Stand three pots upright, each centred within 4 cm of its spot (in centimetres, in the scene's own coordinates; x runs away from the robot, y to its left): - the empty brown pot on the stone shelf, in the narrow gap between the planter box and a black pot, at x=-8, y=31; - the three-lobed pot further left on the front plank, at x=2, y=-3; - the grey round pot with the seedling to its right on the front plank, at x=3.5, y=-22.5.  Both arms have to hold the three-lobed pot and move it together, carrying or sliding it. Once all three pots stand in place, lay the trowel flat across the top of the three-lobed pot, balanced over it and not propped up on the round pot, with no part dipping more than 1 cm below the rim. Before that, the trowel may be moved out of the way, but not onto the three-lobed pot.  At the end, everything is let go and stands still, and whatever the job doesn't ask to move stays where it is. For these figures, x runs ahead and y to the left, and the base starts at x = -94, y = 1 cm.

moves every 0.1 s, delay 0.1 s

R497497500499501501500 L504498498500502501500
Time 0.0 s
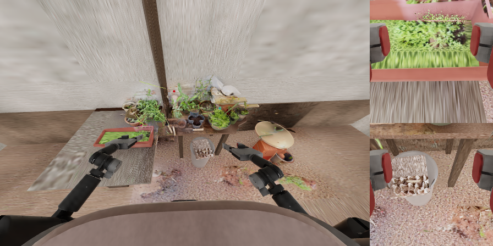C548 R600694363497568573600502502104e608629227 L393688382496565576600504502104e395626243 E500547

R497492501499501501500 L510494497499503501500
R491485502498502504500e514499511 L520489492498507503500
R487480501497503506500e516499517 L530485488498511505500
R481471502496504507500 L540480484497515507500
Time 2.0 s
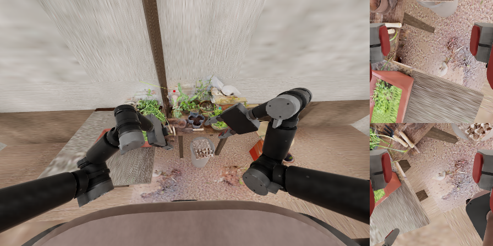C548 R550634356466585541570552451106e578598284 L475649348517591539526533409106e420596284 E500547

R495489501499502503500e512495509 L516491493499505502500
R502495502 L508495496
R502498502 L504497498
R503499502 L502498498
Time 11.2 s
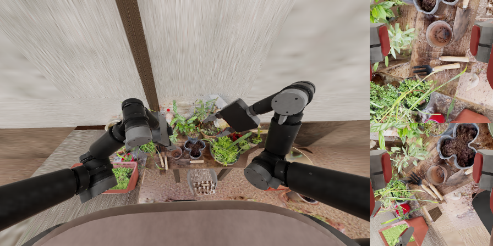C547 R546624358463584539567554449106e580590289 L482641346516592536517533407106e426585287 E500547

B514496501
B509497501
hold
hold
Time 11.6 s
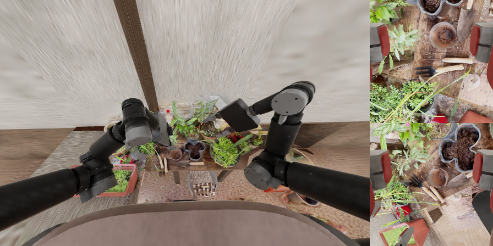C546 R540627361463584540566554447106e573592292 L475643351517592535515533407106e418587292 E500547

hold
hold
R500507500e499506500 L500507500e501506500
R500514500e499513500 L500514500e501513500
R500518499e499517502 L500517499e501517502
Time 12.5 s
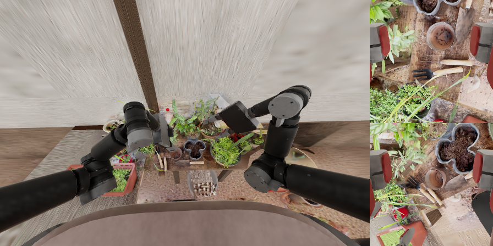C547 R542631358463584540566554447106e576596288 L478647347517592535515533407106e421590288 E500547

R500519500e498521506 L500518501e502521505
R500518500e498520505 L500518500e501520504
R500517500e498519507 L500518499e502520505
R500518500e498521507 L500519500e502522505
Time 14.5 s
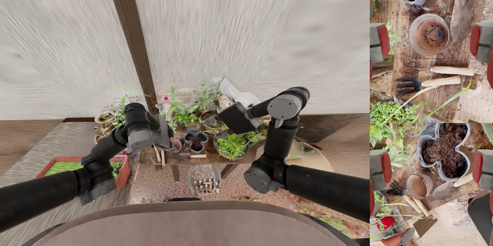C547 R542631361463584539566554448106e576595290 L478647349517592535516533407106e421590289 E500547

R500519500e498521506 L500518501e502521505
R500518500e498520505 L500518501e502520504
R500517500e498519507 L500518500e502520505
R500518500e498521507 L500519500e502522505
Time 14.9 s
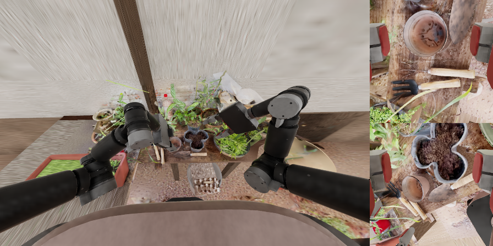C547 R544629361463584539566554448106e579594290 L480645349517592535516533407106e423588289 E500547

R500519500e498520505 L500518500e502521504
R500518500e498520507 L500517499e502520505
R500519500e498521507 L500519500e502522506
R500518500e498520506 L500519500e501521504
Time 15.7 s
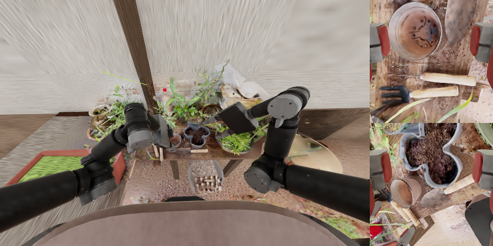C546 R543630361463584539567554448106e578594290 L479646349516592535516533407106e423589288 E500547

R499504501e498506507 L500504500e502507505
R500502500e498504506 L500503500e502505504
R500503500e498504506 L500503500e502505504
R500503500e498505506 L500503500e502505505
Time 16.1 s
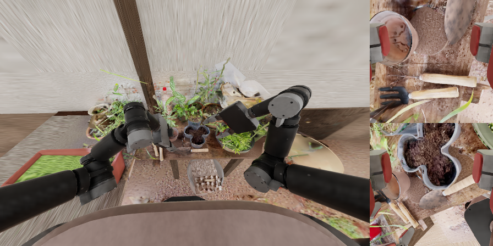C546 R542629361463584540566554448106e576594290 L478645349517592535515533407106e421588290 E500547

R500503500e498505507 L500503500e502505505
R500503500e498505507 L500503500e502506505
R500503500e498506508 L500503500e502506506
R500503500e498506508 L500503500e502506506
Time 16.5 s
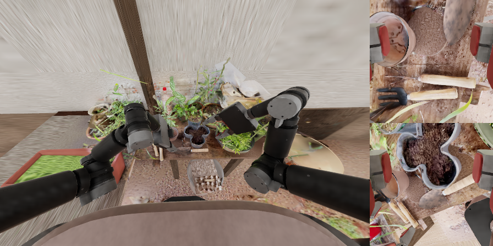C546 R542630360463584539566554447106e576594289 L478646349517592535516533407106e421589289 E500547

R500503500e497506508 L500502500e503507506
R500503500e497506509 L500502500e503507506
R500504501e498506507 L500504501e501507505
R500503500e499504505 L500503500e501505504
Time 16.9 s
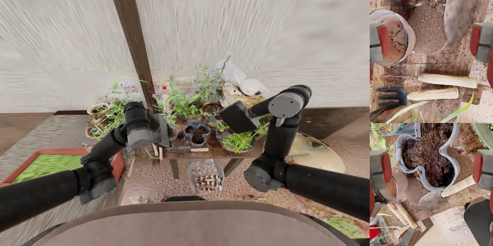C547 R546627360463584539567554448106e581592289 L482644348516592536516533407106e425587287 E500547

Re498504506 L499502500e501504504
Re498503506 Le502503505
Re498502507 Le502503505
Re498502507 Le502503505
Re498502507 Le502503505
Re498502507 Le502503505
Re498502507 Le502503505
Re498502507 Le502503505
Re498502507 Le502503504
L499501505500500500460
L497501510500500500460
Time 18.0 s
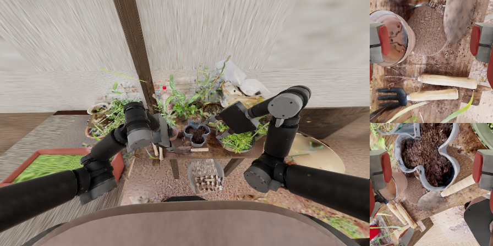C547 R546628359463584539567553448106e581593289 L482644348516592536517533407082e425587287 E500547

L490501521500500501482
L486502530499500501474
L489513530499499500513
L493524526
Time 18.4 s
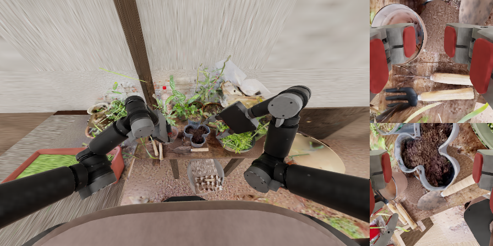C547 R546628359463584539567554448106e581593289 L478645357516592535516533407040e423584289 E500547

L496529515
L499528507e493508498
L501527504e495509498
L500526505
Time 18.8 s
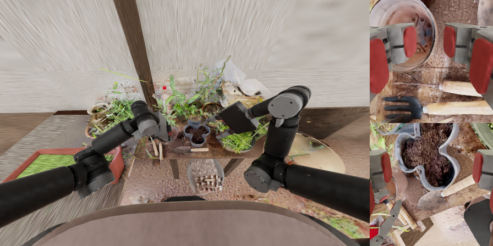C547 R546628359463584539567554448106e581593289 L477656363516592535517532407041e421585289 E500547

L501519502500500500467
L500511501500500500470
L500505501
L500502500500500500508
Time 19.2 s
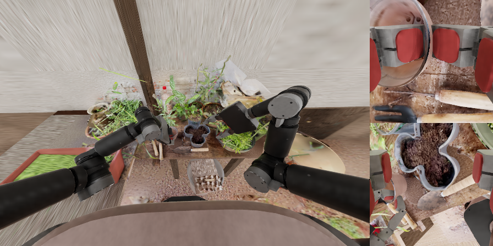C547 R546628359463584539567554448106e581593289 L478663364517592535517532407003e420587288 E500547

hold
hold
hold
hold
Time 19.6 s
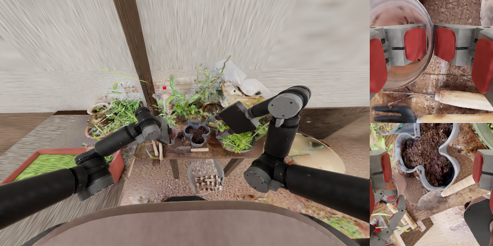C547 R546628359463584539567554448106e581593289 L478663364517592535517532407006e420587288 E500547

hold
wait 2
L500496497
L500491495499499499500
L499479489498497497500
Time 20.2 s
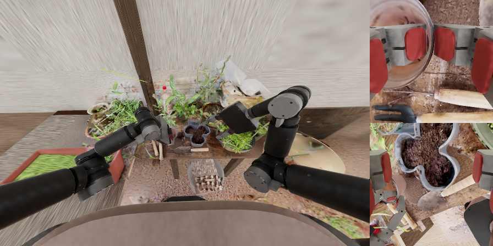C547 R546628359463584539567554448106e581593289 L478662363517592535517532407006e420587288 E500547

L497469483497496496500
L489474481499487496500
L480484480500478498500
L472496478499473499500
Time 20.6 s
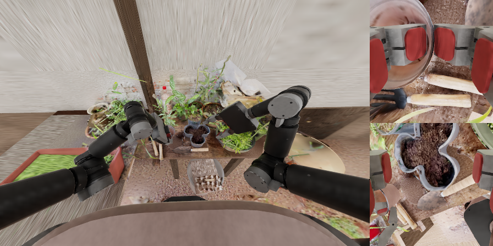C547 R546628359463584539567554448106e581593289 L474651356516592535533528410006e420589287 E500547

L468500479500470499500
L465503479500469500500
L465503479500469500500
L465503479500469500500
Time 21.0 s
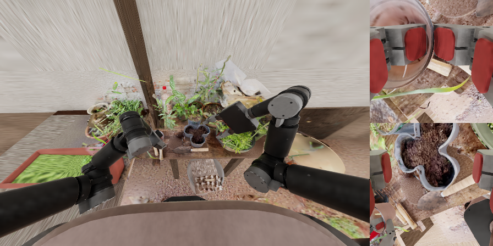C547 R546628359463584539567554448106e581593289 L459651347499592538570528434006e424596282 E500547

L466503479500470500500
L471502482500474500500
L475502485500478500500
L483502490500485500500
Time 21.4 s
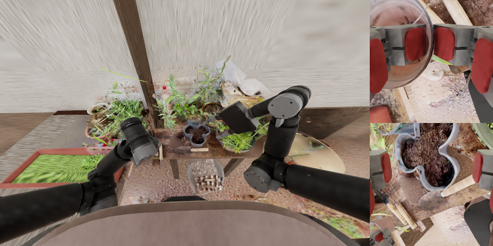C547 R546628359463584539567554448106e581593289 L446652339483592535591529469006e429599278 E500547

L490501494500491500500
L496500497500496500500e496500503
Le495500503
hold
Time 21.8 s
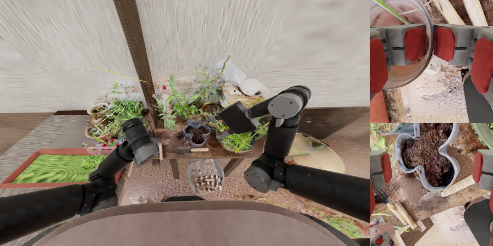C547 R546628359463584539567554448106e581593289 L442652336479592532594528480006e430599277 E500547

hold
hold
L496502502500497499500
L491504503500494499500
L482507505500487500500
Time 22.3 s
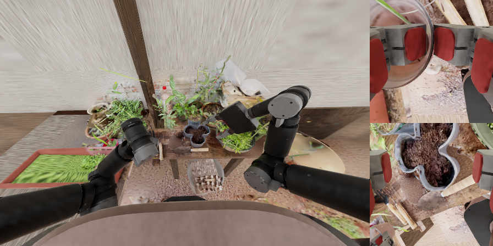C547 R546628359463584539567554448106e581593289 L441653336479592532594528482006e429599277 E500547

L474509507500482500500
L472509508500483500500
L473508508500485500500
L474506508500489500500e483498509
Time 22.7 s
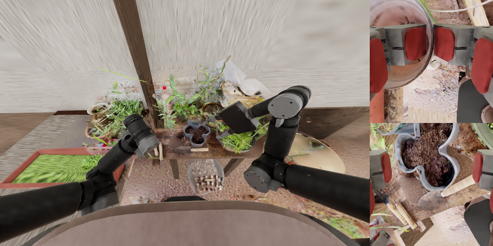C547 R546628359463584539567554448106e581593289 L431656339472592526596528504006e427598279 E500547

L476504508500492500500e480498510
L475503509500493500500
L476503508500493500500
L483504505501495500500
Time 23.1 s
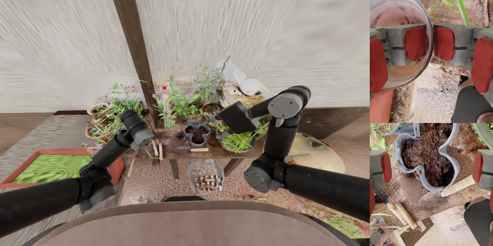C547 R546628359463584539567554448106e581593289 L420657342469592523595528517006e421597282 E500547

L490506503
L496507502500499500535
L499506501499499500535e494500502
L500503500500500500513e494499503
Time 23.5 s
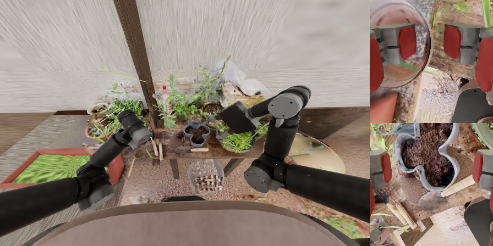C547 R546628359463584539567554448106e581593289 L417659343468592522594528520028e418598282 E500547

hold
hold
hold
hold
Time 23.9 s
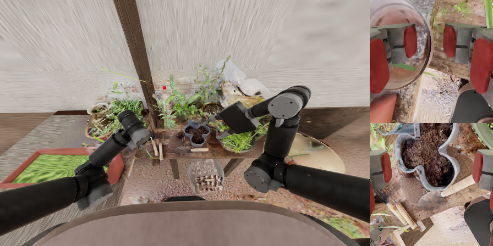C547 R546628359463584539567554448106e581593289 L416660344468592522594527520039e416598282 E500547

hold
hold
hold
hold
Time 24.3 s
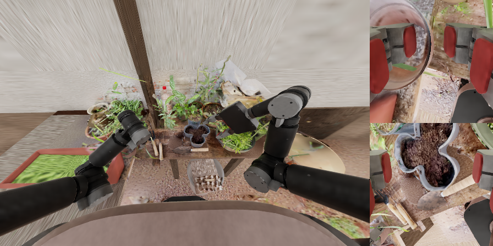C547 R546628359463584539567554448106e581593289 L416660344468592522594527520041e416598282 E500547

hold
hold
hold
hold
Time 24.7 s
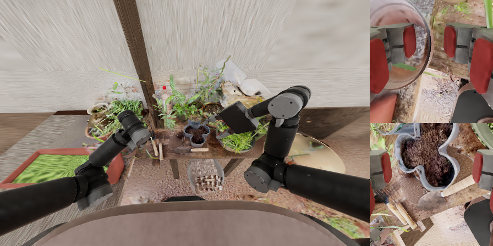C547 R546628359463584539567554448106e581593289 L416660343468592522594527521039e416598282 E500547

hold
hold
hold
hold
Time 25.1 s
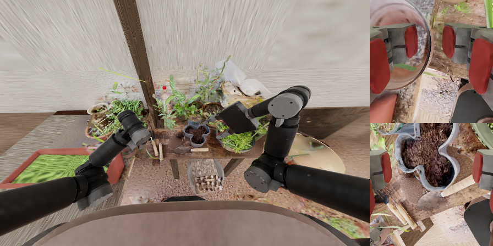C547 R546628359463584539567554448106e581593289 L416660343468592522594527521039e416598282 E500547

hold
hold
hold
hold
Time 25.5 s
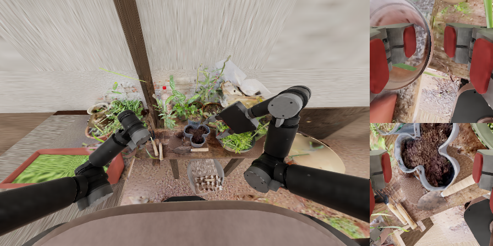C547 R546628359463584539567554448106e581593289 L416660343468592522594527521041e416598282 E500547

hold
hold
hold
hold
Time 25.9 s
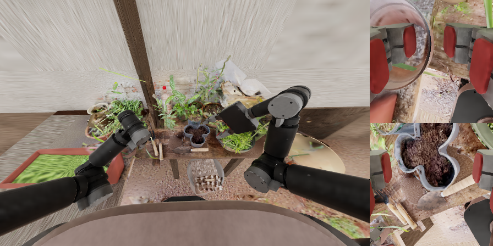C547 R546628359463584539567554448106e581593289 L416660343468592522594527521039e416598282 E500547

hold
hold
hold
hold
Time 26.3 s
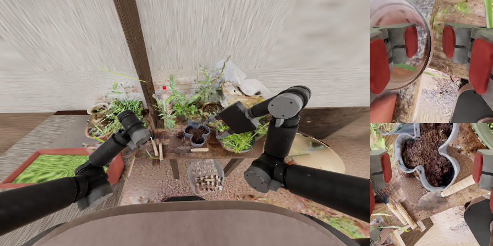C547 R546628359463584539567554448106e581593289 L416660343468592522594527521039e416598282 E500547

hold
hold
hold
hold
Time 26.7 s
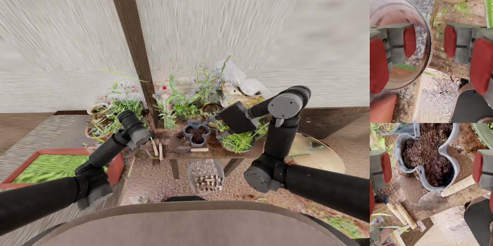C547 R546628359463584539567554448106e581593289 L416660343468592522594527521041e416598282 E500547

hold
hold
hold
hold
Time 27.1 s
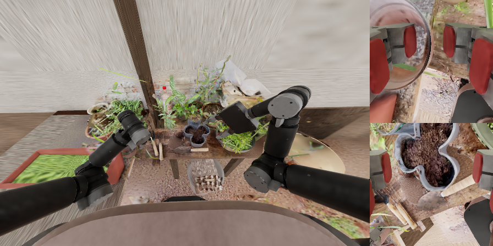C547 R546628359463584539567554448106e581593289 L416660343468592522594527521039e416598282 E500547

hold
hold
hold
hold
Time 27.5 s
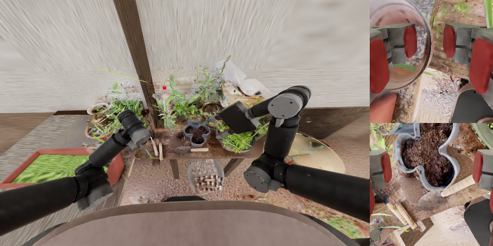C547 R546628359463584539567554448106e581593289 L416660343468592522594527521040e416598282 E500547

hold
hold
hold
hold
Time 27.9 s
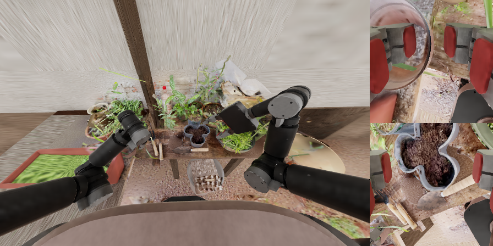C547 R546628359463584539567554448106e581593289 L416660343468592522594527521039e416598282 E500547

hold
hold
hold
hold
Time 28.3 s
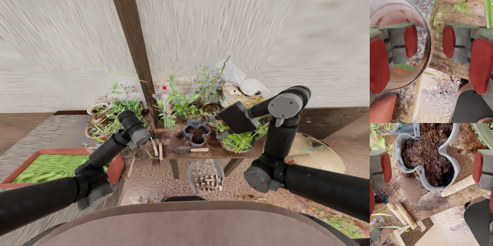C547 R546628359463584539567554448106e581593289 L416660343468592522594527521039e416598282 E500547

hold
hold
hold
hold
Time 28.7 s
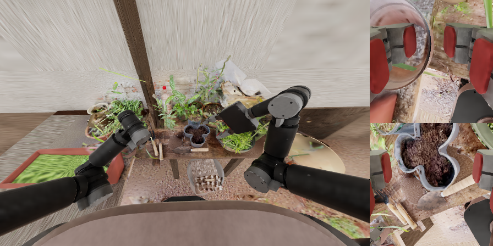C547 R546628359463584539567554448106e581593289 L416660343468592522594527521041e416598282 E500547

hold
hold
hold
hold
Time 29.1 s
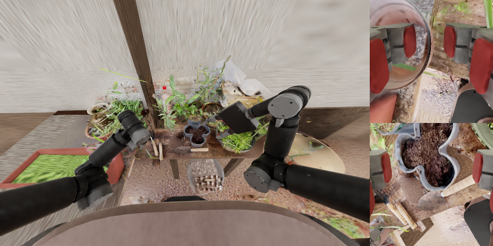C547 R546628359463584539567554448106e581593289 L416660343468592522594527521039e416598282 E500547

hold
hold
hold
hold
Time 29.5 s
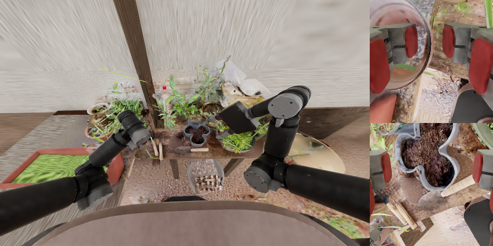C547 R546628359463584539567554448106e581593289 L416660343468592522594527521039e416598282 E500547

hold
hold
hold
hold
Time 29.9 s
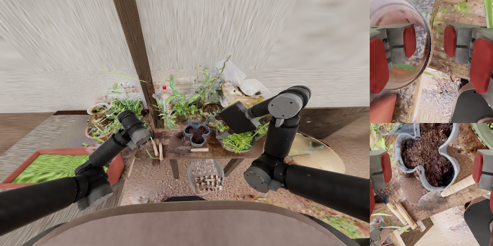C547 R546628359463584539567554448106e581593289 L416660343468592522594527521041e416598282 E500547

hold
hold
hold
hold
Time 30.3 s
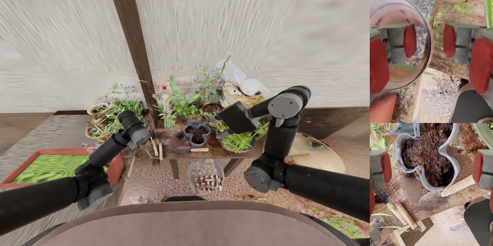C547 R546628359463584539567554448106e581593289 L416660343468592522594527521039e416598282 E500547

hold
hold
hold
hold
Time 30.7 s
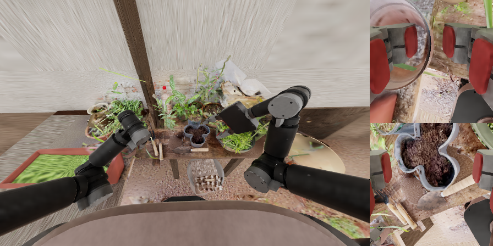C547 R546628359463584539567554448106e581593289 L416660343468592522594527521039e416598282 E500547

hold
hold
hold
hold
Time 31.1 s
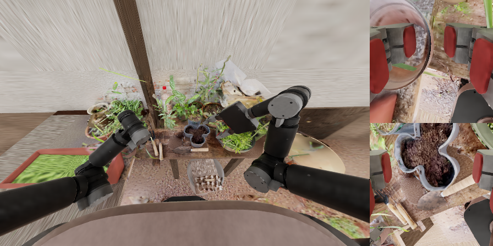C547 R546628359463584539567554448106e581593289 L416660343468592522594527521041e416598282 E500547

hold
hold
hold
hold
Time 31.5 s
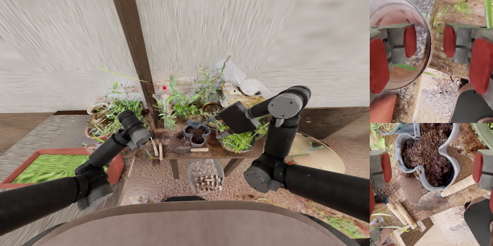C547 R546628359463584539567554448106e581593289 L416660343468592522594527521039e416598282 E500547

hold
hold
hold
hold
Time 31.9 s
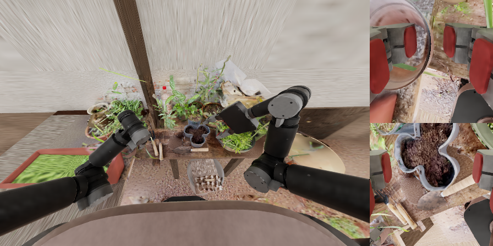C547 R546628359463584539567554448106e581593289 L416660343468592522594527521040e416598282 E500547

hold
hold
hold
hold
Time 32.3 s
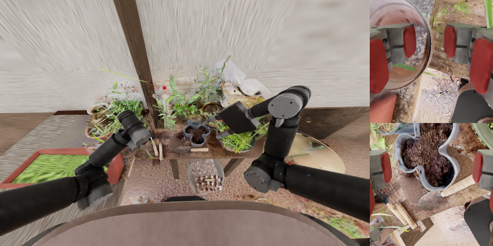C547 R546628359463584539567554448106e581593289 L416660343468592522594527521041e416598282 E500547

hold
hold
hold
hold
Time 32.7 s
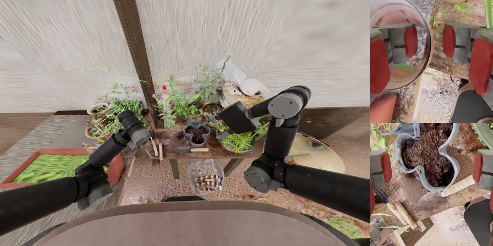C547 R546628359463584539567554448106e581593289 L416660343468592522594527521039e416598282 E500547

hold
hold
hold
hold
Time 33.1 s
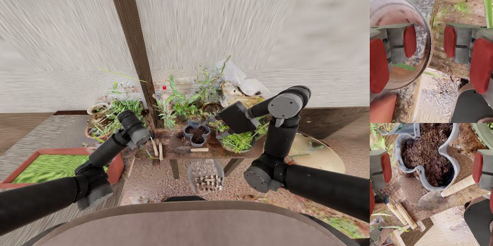C547 R546628359463584539567554448106e581593289 L416660343468592522594527521041e416598282 E500547

hold
hold
hold
hold
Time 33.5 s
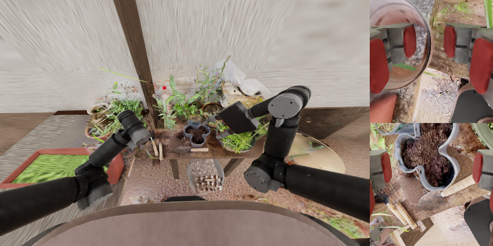C547 R546628359463584539567554448106e581593289 L416660343468592522594527521039e416598282 E500547

hold
hold
hold
hold
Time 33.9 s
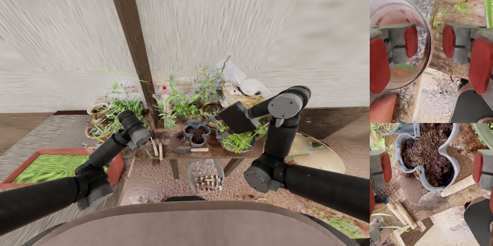C547 R546628359463584539567554448106e581593289 L416660343468592522594527521039e417598282 E500547

L502495498
L503489497
L508477495500500498500
L513467492500500496500
